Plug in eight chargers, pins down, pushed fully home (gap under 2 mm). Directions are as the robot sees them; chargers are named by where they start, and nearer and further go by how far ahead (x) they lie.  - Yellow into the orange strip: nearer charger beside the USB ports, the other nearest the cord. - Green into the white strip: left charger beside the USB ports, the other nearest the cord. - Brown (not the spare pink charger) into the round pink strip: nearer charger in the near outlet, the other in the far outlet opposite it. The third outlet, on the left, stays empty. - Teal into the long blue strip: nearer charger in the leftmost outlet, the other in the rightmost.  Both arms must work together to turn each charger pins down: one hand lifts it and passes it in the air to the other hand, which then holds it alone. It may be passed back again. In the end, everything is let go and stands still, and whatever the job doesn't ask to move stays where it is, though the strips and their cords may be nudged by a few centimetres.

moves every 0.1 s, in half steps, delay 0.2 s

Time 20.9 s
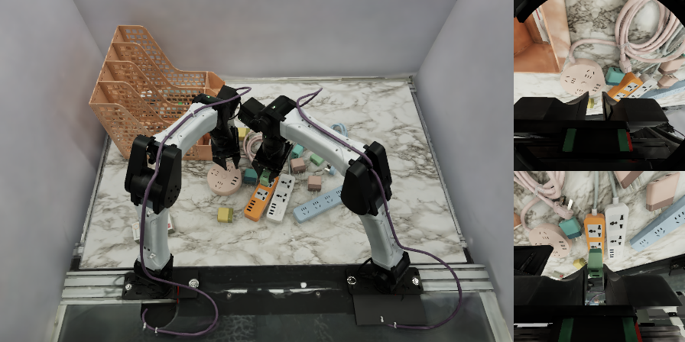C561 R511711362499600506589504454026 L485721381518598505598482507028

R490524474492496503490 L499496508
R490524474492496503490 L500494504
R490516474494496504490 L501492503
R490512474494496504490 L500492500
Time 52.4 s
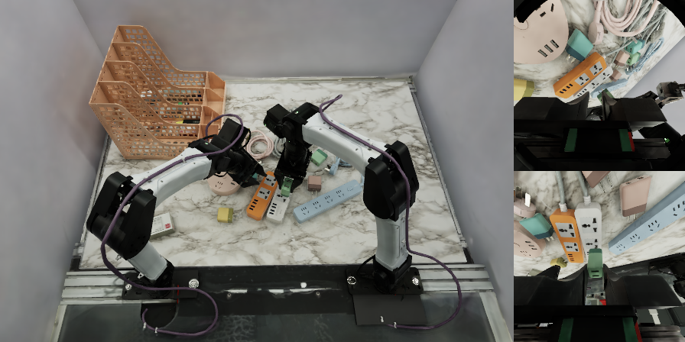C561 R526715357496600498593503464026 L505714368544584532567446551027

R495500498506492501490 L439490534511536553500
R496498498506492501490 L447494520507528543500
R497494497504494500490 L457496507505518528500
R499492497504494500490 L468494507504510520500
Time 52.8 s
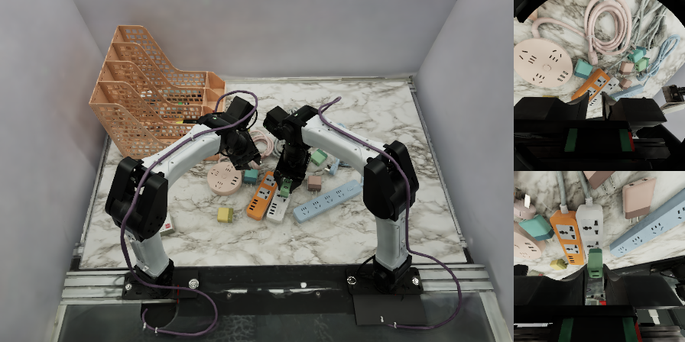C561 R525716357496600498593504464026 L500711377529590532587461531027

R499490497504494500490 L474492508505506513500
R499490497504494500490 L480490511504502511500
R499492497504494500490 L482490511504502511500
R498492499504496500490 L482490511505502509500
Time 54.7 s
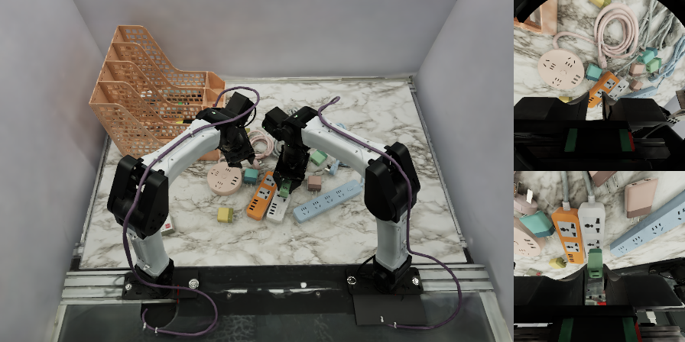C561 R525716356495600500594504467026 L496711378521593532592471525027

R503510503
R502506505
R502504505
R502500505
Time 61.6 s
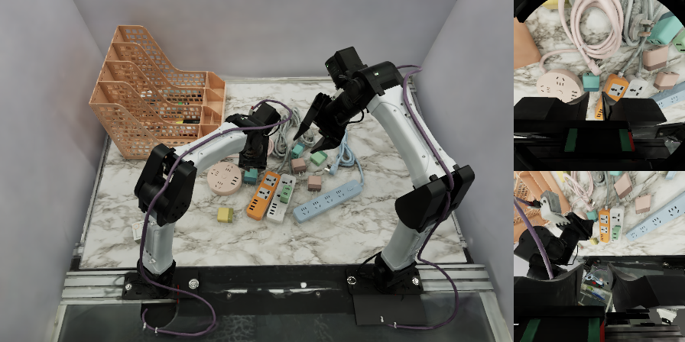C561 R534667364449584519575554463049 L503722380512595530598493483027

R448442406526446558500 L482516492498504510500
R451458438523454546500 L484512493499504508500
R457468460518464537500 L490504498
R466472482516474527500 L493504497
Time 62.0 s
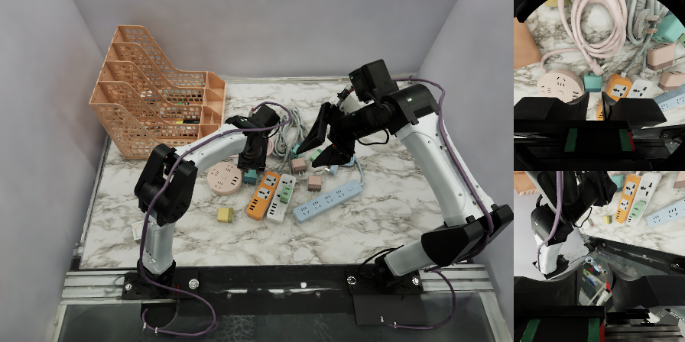C561 R532660348429569514567572480049 L502724379510595529598495482027

R474478490511480520500 L496500498
R477476492510484516500 L499500497
R480478491509486515500
R482480492508488512500
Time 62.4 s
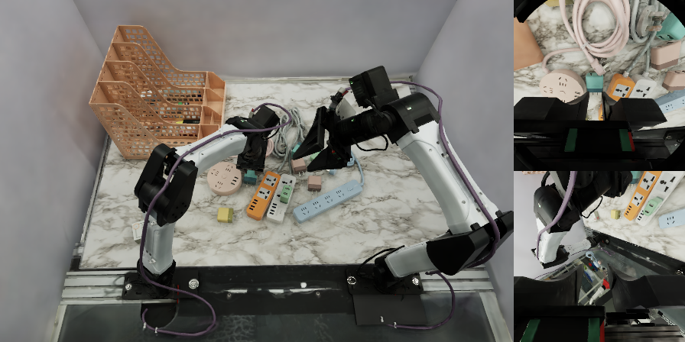C561 R529659346423563511562578488049 L501724379509595529598497481027

R484480491508488512500
R486482492506488511500
R492486494505492509500
R495492496502496505500
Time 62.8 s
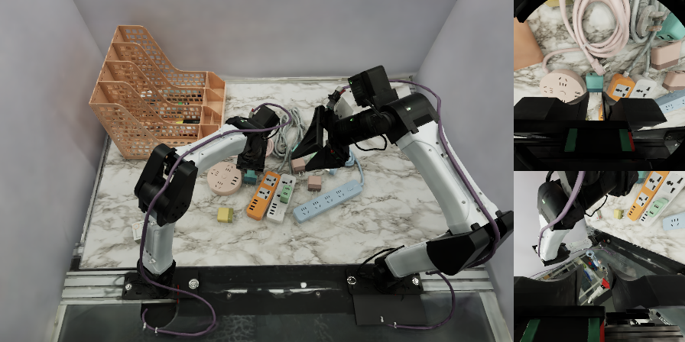C561 R528657345420560509559580492049 L501724379509595529598497481027

R498496499
hold
hold
hold
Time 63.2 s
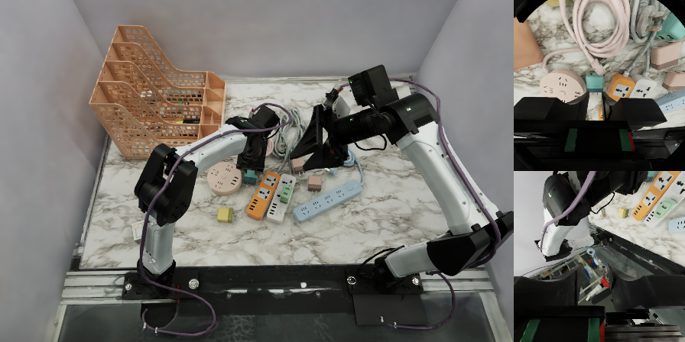C561 R527656345418557508557582495049 L501724379509595529598497481027

hold
L497502501
L496506505501498498500
L497516507
L498522510
L502524514504498495500
L503528517506496496500
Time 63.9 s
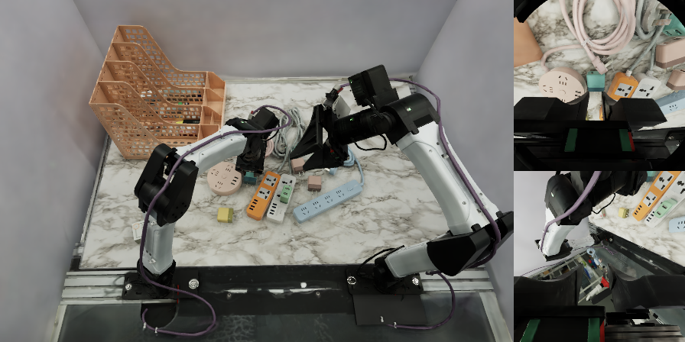C561 R527656345418557508557582495049 L500726378507596528598498481027

L505526518504498495500
L504522520504498495500
L506514520504498495500
L505510518504498495500
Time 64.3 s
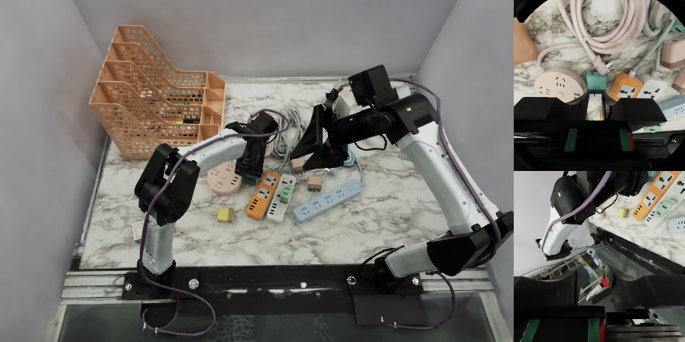C561 R527656345418557508557582495049 L500729377508596528598498481027

L501508516503498497530
L500508515503498497530
L498506514503498497522
L495506515
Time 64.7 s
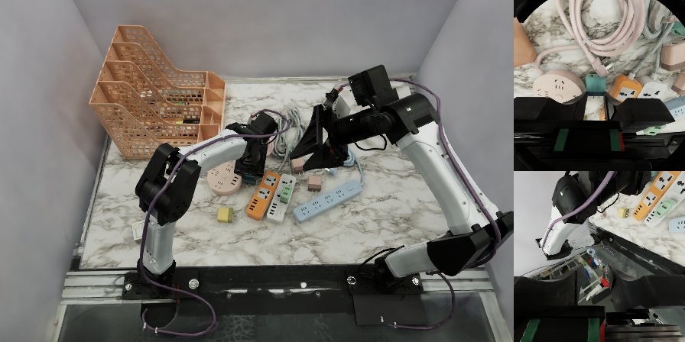C561 R527656345418557508557582495049 L500730378508595529598497481055

L493506515
L495504515
L496506514503498499494
L500508513503498499494
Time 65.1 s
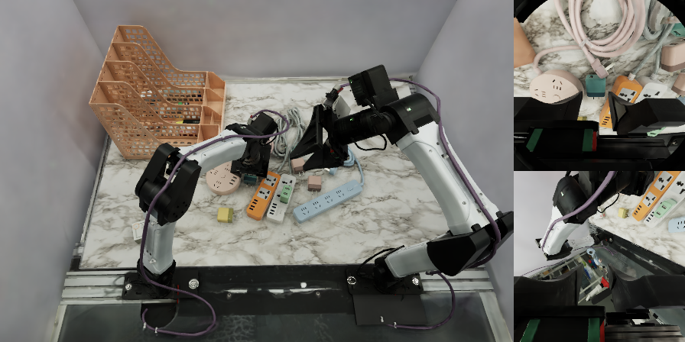C561 R527656345419557508557582495049 L500730378508595529598497481056

L501512512503498499494
L504518511
L505522509
L505524509
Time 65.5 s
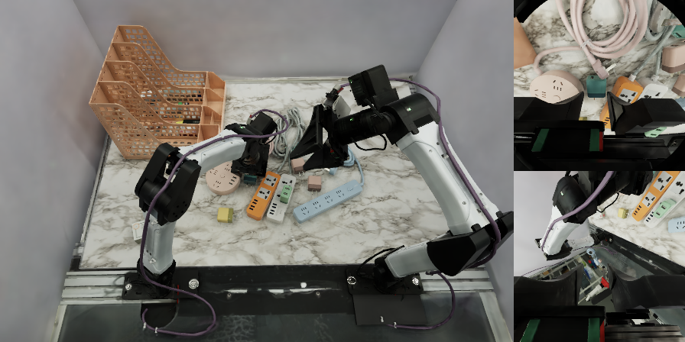C561 R527656345419558509557582495049 L500731379509595529598497481050

L505520509
L504516511
L504512511
L505510509
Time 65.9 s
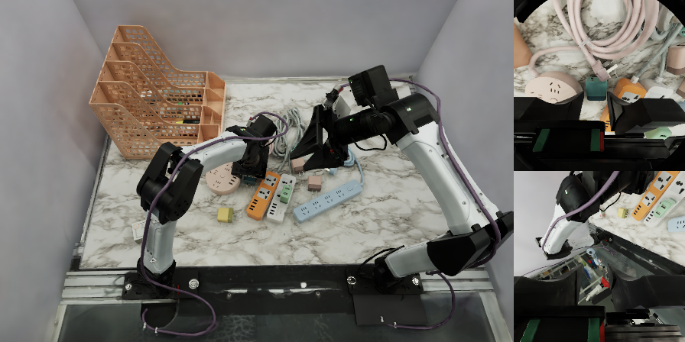C561 R527656345419558508557582494049 L500733378508595529598497481050

L505508509
L503508508
L503506508
L503506508
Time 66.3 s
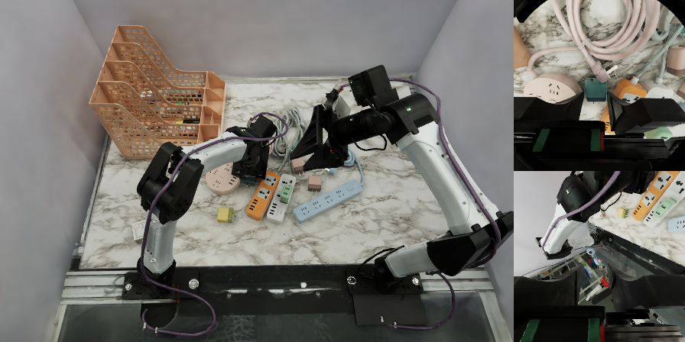C561 R527656345419558508557582494049 L500734379509595529598497481050

L503506508
L502504505
L502500505
L501498503
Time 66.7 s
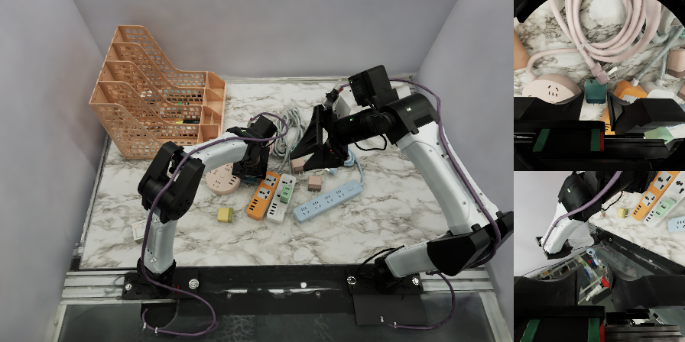C561 R527656345419558508557582494049 L500735379509595530598497482050

hold
hold
L500498500501500498460
L500498500501500498460
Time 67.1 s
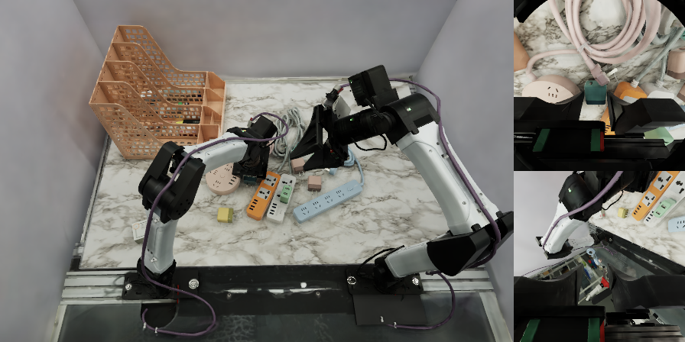C561 R527656345419558508557582494049 L500735380508595530598497482050

L500498500500500500460
L500498500500500500460
L500498500500500500460
hold
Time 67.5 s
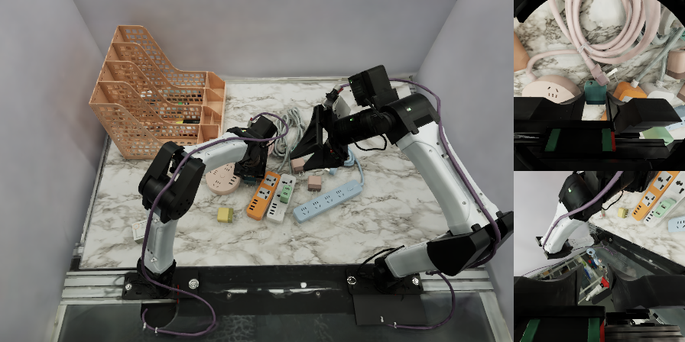C561 R527656345419558508557582494049 L500735380508595530598497482041

hold
L500490500
L500482500
L502452501499502497490
L502422501
L512378499499524488490
L522340495502544477490
L526318481504568467490
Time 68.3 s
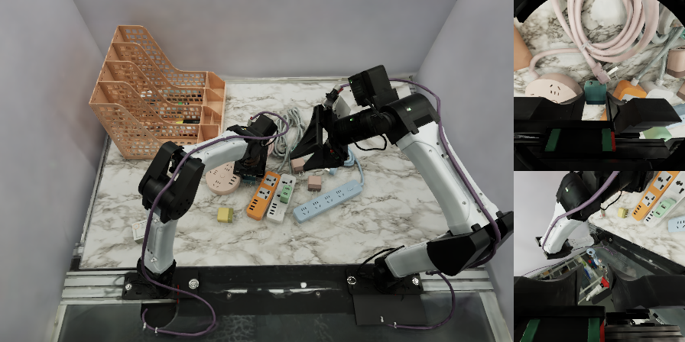C561 R527656345419558508557582494049 L500731380508595529598497481041

L529308469508582462490
L538320449512594459490
L546336433516602461490
L552350416520606461490
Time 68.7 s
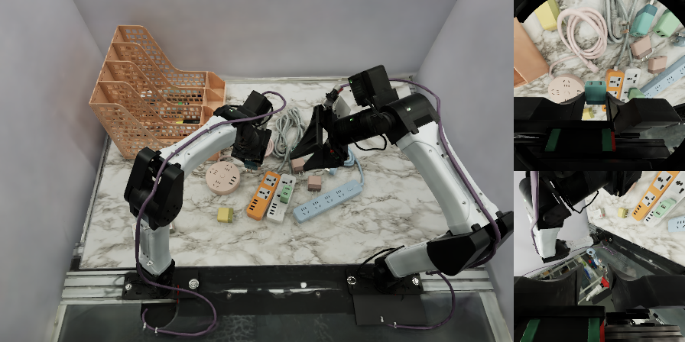C561 R527656345419558508557582494049 L504707380530591528588485455041

L556354407525608459490
L559354399532608455490
L562350392535608452490
L561352385540606450490
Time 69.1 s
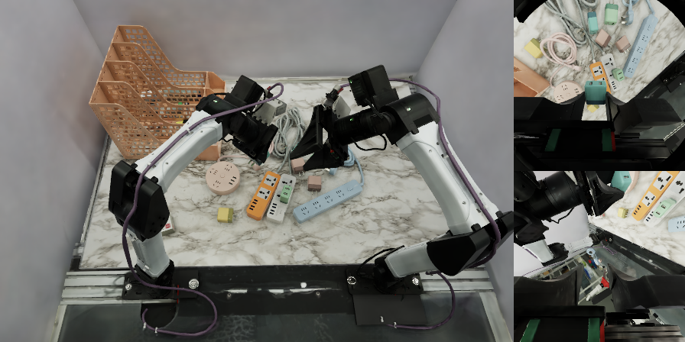C561 R527656345419558508557582494049 L509692373551584518563479425041

L560356378541604448490
L549372384538592451490
L539384395533580456490
L530408419526562463490
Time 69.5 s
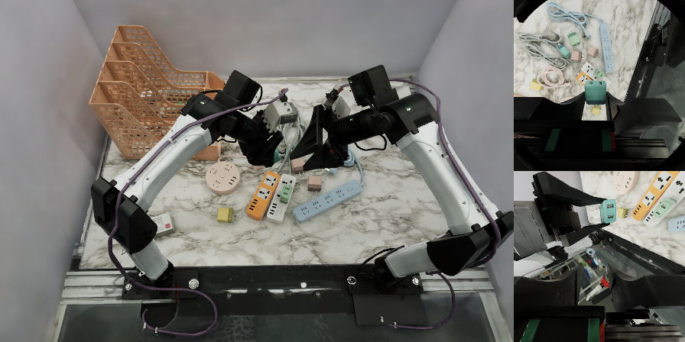C561 R527656345419558508557582494049 L517673358572569502516486402041

L523426436520546472490
L516444450513534477490
L512452459508524482490
L509456465507520485490
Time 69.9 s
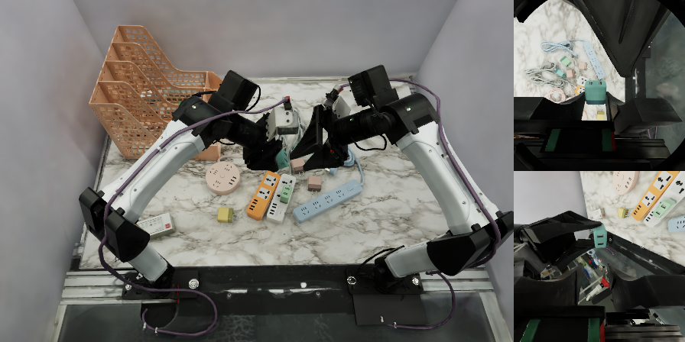C561 R527656345419558508557582494049 L520666351578562494496495400041

L509458467504518486490
L508458468504516486490
L510458469504516486490
L509462471504514486490
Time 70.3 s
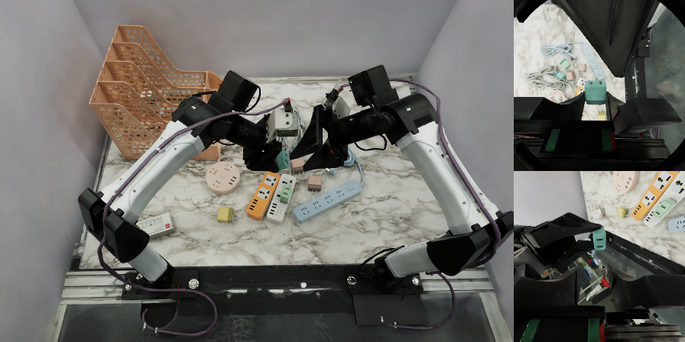C561 R527656345419558508557582494049 L520666350578561492493496400041

L505472478502510490490
L501486487501506494490
L502496496
L501506503
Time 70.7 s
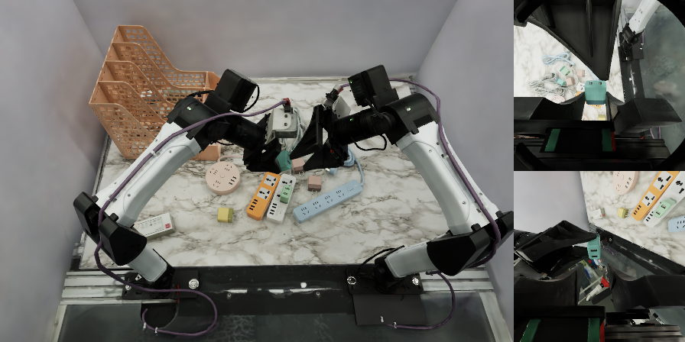C561 R527656345419558508557582494049 L521661347581557489488498401041

L500508504
L500508504
L500508504
L500508504
L500508504
L500508504
L500508504
L500508504
L501508503
L501506503
L501506503
L500506504
L500506504
L500506504
L501506503
L499504502
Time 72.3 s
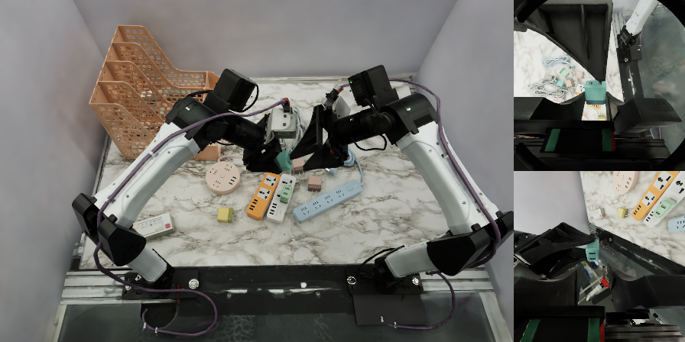C561 R527656345419558508557582494049 L521660346582556488486498401041

hold
hold
hold
hold
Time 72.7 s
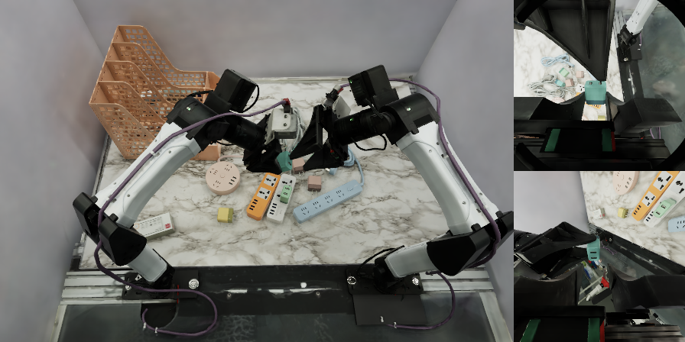C561 R527656345419558508557582494049 L521661346581557488487498401041

R498500499
R496502500
R488506503
R480510504
R473514507
R468520507
R470522508
R476522509
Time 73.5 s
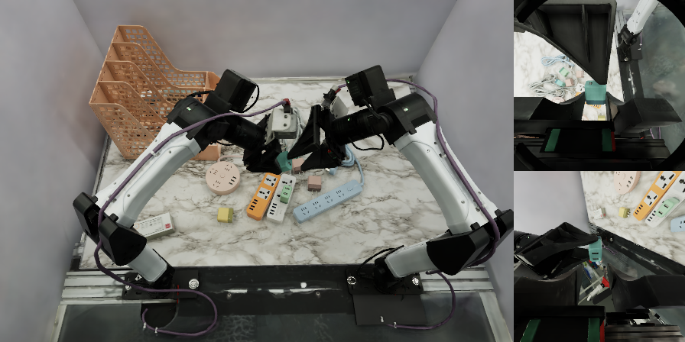C561 R525656345419557508557582494049 L521661346581557488487498401041

R479522508
R479522508
R478524505
R482522505
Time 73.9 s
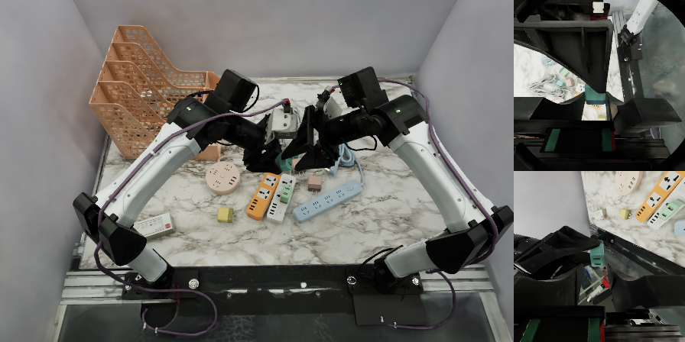C561 R523658345418557508557582494049 L521661346581557488487498401041

R484518506
R487518505
R488516503
R490516502
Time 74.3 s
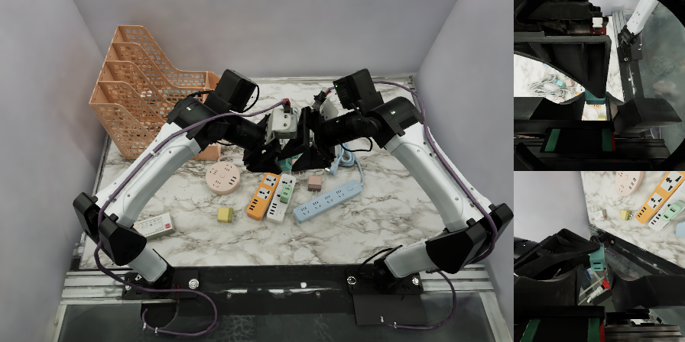C561 R521659346418557508557582494049 L521661346581557488487498401041

R493516501
R493516501
R493516501
R496512500
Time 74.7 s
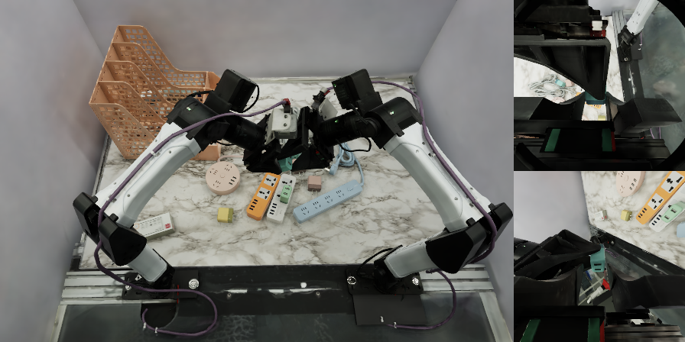C561 R520659346418557508557582494049 L521661346581557488487498401041

R497504501
hold
hold
hold
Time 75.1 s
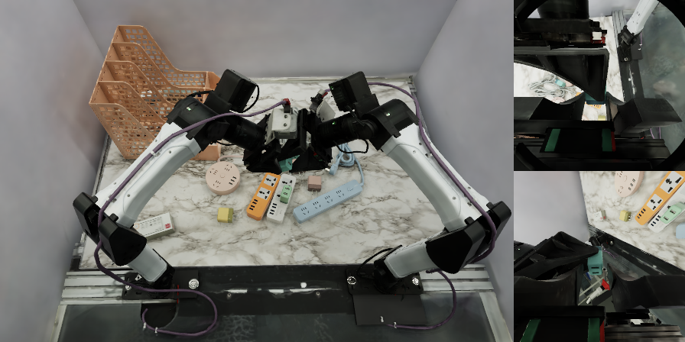C561 R520661346419558508558582494049 L521661346581557488487498401041

hold
hold
R501500498500498500460
R501500498498498499460
R501500498498498499461
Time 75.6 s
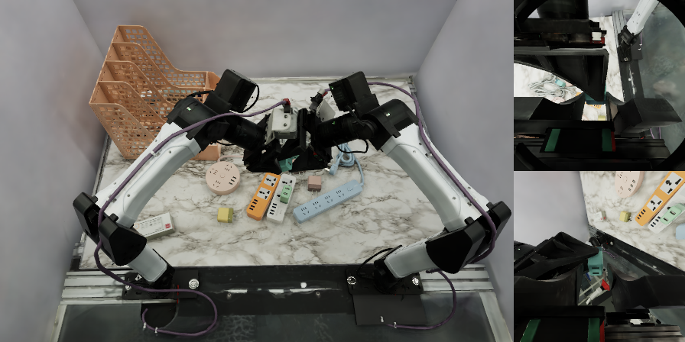C561 R519661346419558509557582494039 L521661346581557488487498401041

R499500497500498500474
R501500498500498500474
R501500498500498500474
R501500498
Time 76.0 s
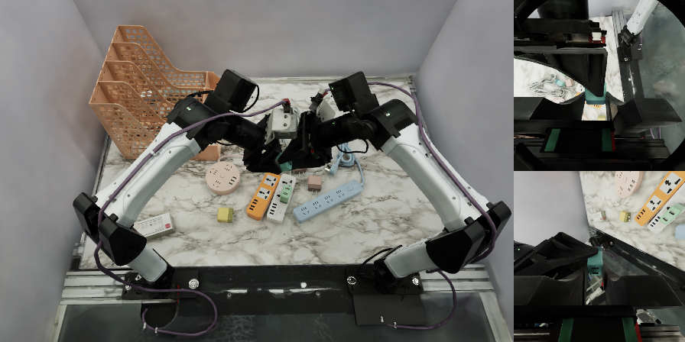C561 R520661346419558509558581494026 L521661346581557488487498401041

R501500498
R501500498 L501500498500500500517
L500498500500500500517
L500498500500500500517
R501496498
R499492497
R499490497
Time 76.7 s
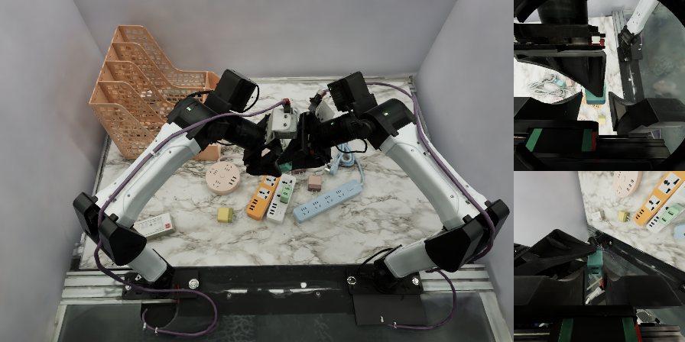C561 R520662346419559508559581495026 L521661346581557488487498401057

R499490497
R499490497
R499492497
R500496500498504499490 L494498499
R500502500495506498490 L487496500
R503524503483516488490 L461490504
R506548505472526479490 L437484504497500501500
R513582510460542462490 L425496505473484507500
